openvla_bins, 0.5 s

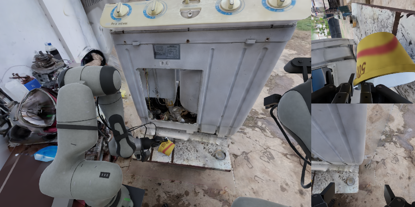R 437 13 505, 23 23 94, 96 8 -26, 88. L 63 246 955, 93 -3 36, -26 62 74, 14. Camera 967, -12 -68 -72

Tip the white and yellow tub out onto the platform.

128 128 128 128 128 128 254 125 126 133 108 131 113 0
